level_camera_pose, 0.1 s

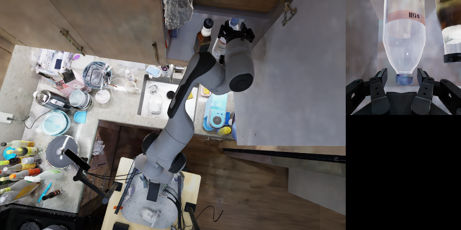R 253 637 484, 14 39 91, -99 0 15, 53. Camera 1532, 0 99 17, 100 0 0
R563659371514539591401500515053

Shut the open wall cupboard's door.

R563657371514538591401500515053
